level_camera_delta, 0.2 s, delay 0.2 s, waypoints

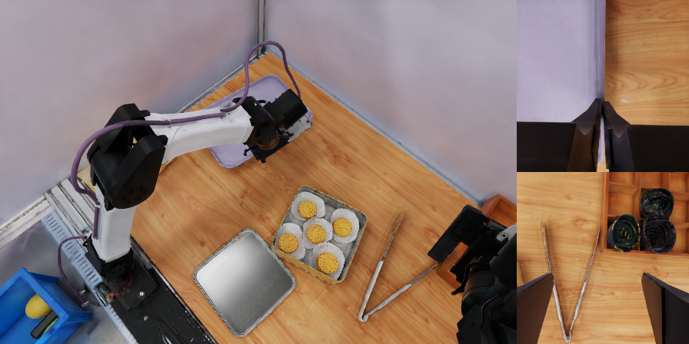R 361 490 82, 63 57 53, 73 -19 -66, 86. L 7 709 399, 14 92 38, 54 25 -80, 4. Camera 764, 0 90 43, 100 0 0

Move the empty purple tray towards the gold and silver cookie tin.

R500500500500500500500 L557482459504566498496
